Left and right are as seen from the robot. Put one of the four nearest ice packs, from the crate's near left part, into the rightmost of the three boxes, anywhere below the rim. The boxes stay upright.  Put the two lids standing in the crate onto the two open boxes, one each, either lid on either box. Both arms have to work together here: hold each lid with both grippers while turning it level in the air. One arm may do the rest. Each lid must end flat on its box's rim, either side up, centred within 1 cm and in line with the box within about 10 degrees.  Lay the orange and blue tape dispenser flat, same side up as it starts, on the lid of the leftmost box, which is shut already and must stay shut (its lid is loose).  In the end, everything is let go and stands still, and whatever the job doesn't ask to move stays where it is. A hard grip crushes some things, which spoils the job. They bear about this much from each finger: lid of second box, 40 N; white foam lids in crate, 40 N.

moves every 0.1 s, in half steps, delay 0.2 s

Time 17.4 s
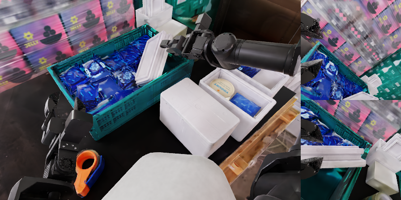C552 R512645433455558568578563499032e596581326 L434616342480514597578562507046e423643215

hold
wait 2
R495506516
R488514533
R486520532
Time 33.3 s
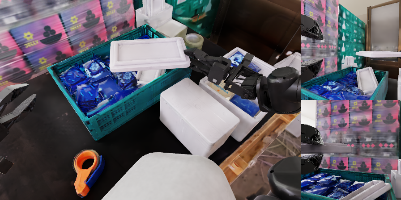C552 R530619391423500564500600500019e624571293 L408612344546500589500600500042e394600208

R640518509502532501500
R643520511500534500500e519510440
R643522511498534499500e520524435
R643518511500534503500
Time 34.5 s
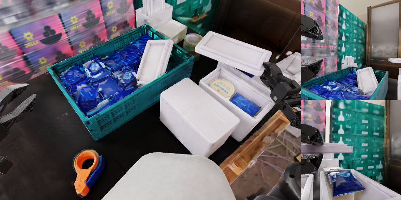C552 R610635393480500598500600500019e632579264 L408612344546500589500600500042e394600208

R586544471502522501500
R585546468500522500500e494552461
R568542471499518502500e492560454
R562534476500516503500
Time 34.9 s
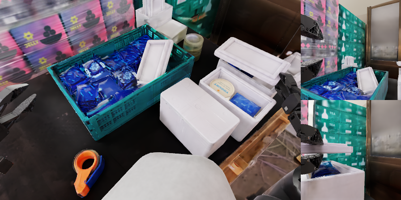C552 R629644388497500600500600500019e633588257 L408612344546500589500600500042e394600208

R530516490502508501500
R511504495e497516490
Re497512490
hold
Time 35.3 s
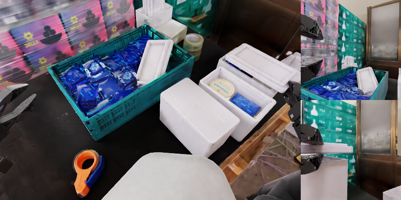C552 R639650384505501600500600499019e632595251 L408612344546500589500600500042e394600208

hold
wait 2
R503510500
R503520500501500498500
R503526500e491542488
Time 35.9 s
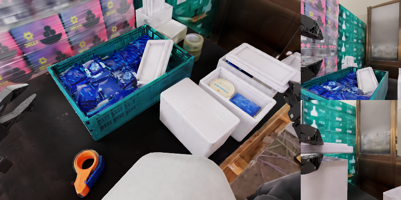C552 R639650384505500600499600500019e631597250 L408612344546500589500600500042e394600208

R499526502e486550482
R504520501
R500516500
R500510500500500497518e491526488
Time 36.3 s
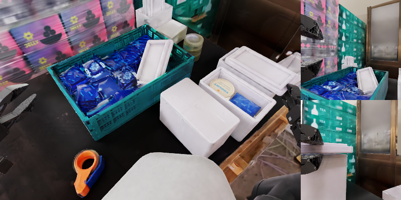C552 R639655384505500600500600500019e630603249 L408612344546500589500600500042e394600208

R500506500498500499518e489528485
R502504497499502502514
R504498498502500501506
R514498488
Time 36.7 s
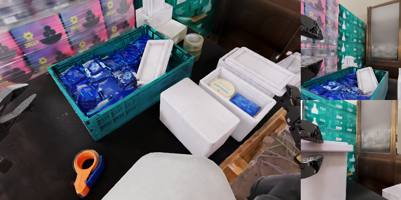C552 R639656383505500600501600500032e628607247 L408612344546500589500600500042e394600208

R528498476
R539502474e492508477
R539504481e492514484
R531516498
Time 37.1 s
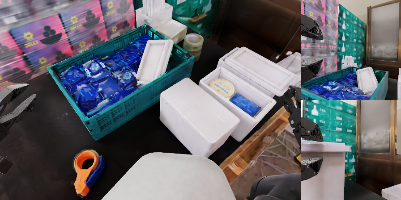C552 R642656381504500600500600500036e628607246 L408612344546500589500600500042e394600208

R520528510
R500524517
R489514522
R481504526
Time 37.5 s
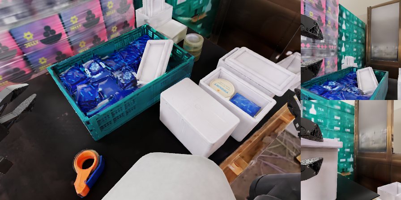C552 R648660380505500600500600500036e627610246 L408612344546500589500600500042e394600208

R477502528
R475500527e494520508
R473500527e493522510
R481498523
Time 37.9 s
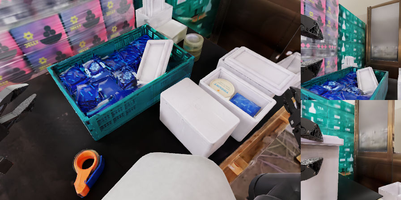C552 R645661385506500600501600500036e627612249 L408612344546500589500600500042e394600208

R483500520
R486500512
R491500506
R496500502
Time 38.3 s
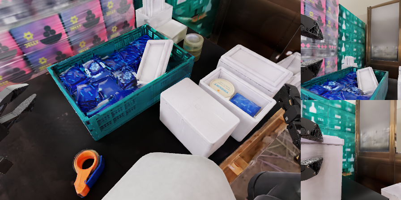C552 R642661388506500600500600500036e626615251 L408612344546500589500600500042e394600208

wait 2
R513494482
R530488462
R528444466498498493500
R511406481495496489500
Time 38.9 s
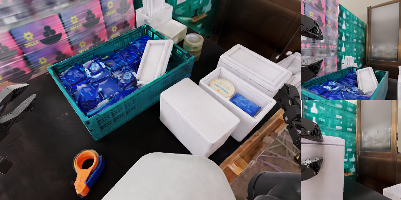C552 R642660387504500600500600500036e626613249 L408612344546500589500600500042e394600208

R483376500495490486500
R471378506493488485500
R431408526491484478500
R396442540488480472500
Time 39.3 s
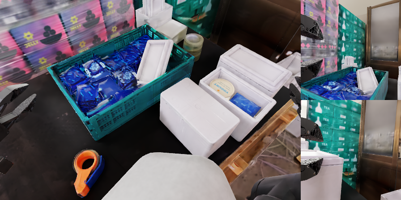C552 R642643384500504600507600496036e629602243 L408612344546500589500600500042e394600208

R365478552487476473507e513476539
R365498555487478473507e511488555
R363506555487478473509
R361506557489476475505
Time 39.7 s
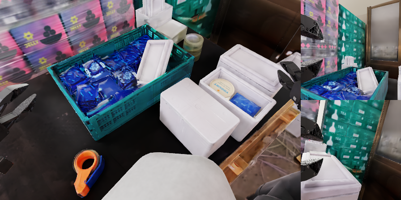C552 R622634393489514598527596489039e631594248 L408612344546500589500600500042e394600208

R363508555487476473507
R365510555487478473505
R365508555489478475507
R364510557486478475505
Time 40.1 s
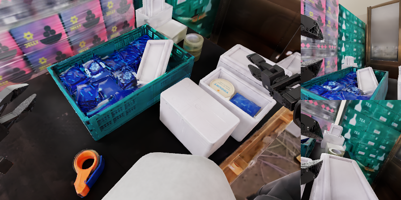C552 R594636404478527594547587486047e632591265 L408612344546500589500600500042e394600208

R369508557487478473507
R369504557487478473505
R369508557487478473506
R369504560489478475500
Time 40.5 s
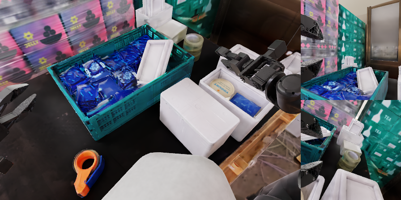C552 R567639415470542586565575486054e628588287 L408612344546500589500600500042e394600208

R372506560489480475507
R371504561489480475505
R383514561491482478506
R401524564493486482500
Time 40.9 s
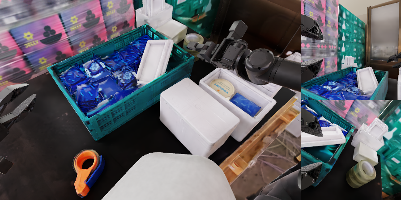C552 R540642426467556576580560491060e615587310 L408612344546500589500600500042e394600208

R437544555495494489500
R458554551496498495500
R482562539
R489556532
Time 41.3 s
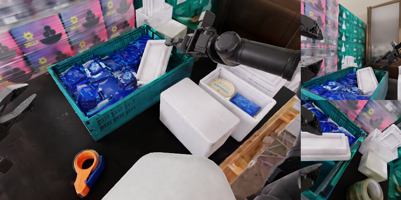C552 R521648438466563570586551496065e597587326 L408612344546500589500600500042e394600208

R497534518
R502516504
hold
hold
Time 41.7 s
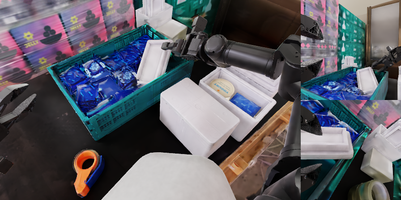C552 R519657443467564570587549495065e588589330 L408612344546500589500600500042e394600208

hold
R495512511
R489522522502500501500
R485528524
R489530522
R492524521
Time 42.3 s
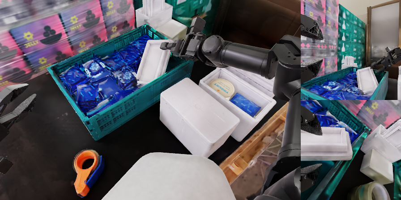C552 R517659446467563570586550496065e585590331 L408612344546500589500600500042e394600208

R494522518
R494518518
R493518517
R491502508501498506500
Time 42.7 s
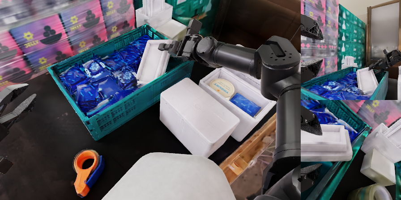C552 R515663450467563570586550496065e578592333 L408612344546500589500600500042e394600208

R491488498503494510500
R493480492505494514500
R492476491505494516500
R490478490504492515494
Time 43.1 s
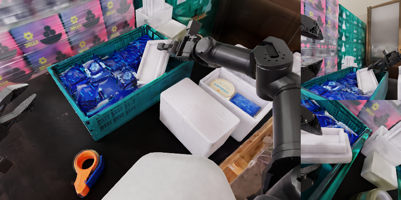C552 R513663451462560570584554499065e577593334 L408612344546500589500600500042e394600208

R492476491504492515494
R494478491505492516487
R497482490505494516490
R499488492503494512487
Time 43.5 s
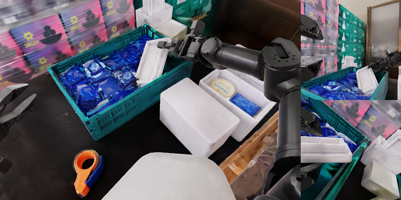C552 R511658449451553570577563506060e581593332 L408612344546500589500600500042e394600208

R498488493503494512490
R500492497502496507487
R504500501502500501487
R502500501500500500487
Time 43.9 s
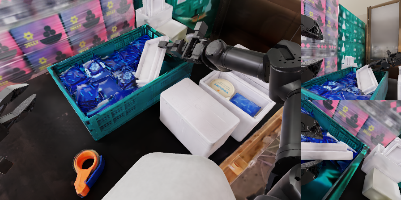C552 R510655448444546569571570511046e584594331 L408612344546500589500600500042e394600208

R501500498500500500487
R500498500500500500487
R500498500500500500487
R502500501500500500487
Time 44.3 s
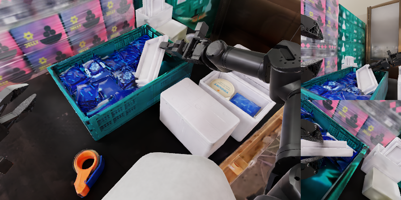C552 R510655448444546569570570511030e584594331 L408612344546500589500600500042e394600208

R502498501500500500487
R500498500500500500489
R500498500500500500490
R500500500500500500494
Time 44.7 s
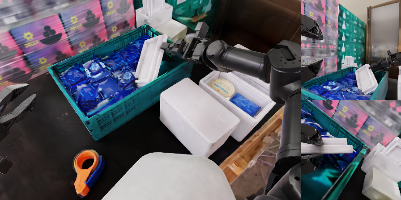C552 R510655448444546569570570511019e584594331 L408612344546500589500600500042e394600208

R500500500500500500494
R500500500500500500494
R500500500500500500504
hold
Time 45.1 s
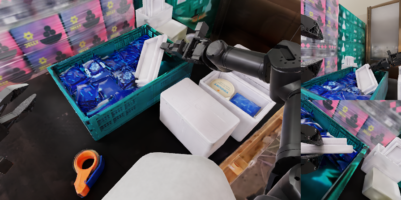C552 R510655448444546569570570511019e585593331 L408612344546500589500600500042e394600207

hold
R503472500500504500500 L510504500499494494500
R508442499500506500500 L518506499499488487500
R507412498500506503500 L534514495497482478500
R506404495502506501500 L541516495497476470500
R487394483 L555518493496476468500
R472388474 L556518491496476468500
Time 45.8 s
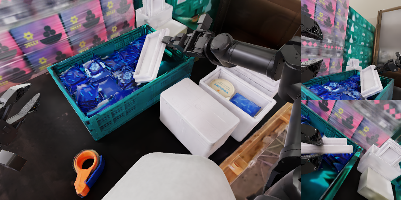C552 R512644447447547571571570507019e590590329 L410613344535496594512599500042e393602201

R447386461502494504500 L556516491496476468500
R435388453500492503500 L555516493498474466500
R421402442502490501500 L556516494499474467500
R412410438503490502500 L561514495499476467500
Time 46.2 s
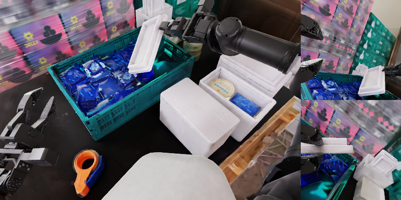C552 R506623441447546571571570508019e594584327 L419616344513492599535594503042e394608196

R400438427500490503500 L560514497498476466500
R392452421500490500500 L558512498498474466500
R387466417500488500500 L556510499498476469500
R387468417500488500500 L553508499500478470500
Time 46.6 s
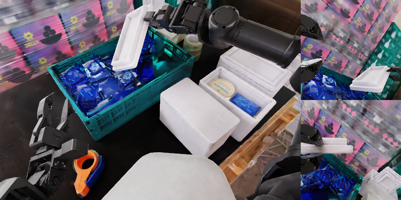C552 R489608429443546568570570512019e592581328 L427620343490493599555583511042e398617202

R392474418500490500500 L538506498501482476500
R389470418500490500500 L530504500499488482500
R390474420500490500500 L513502499500494490500
R394472422500490500500 L506498499e512514504
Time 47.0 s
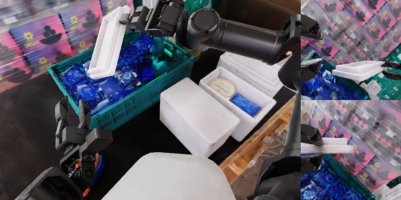C552 R468602413439546565570570516019e585579331 L436622343474497597567572520042e407627212

R417480437500492500500
R437482451500494500500
R469494478
R487498491
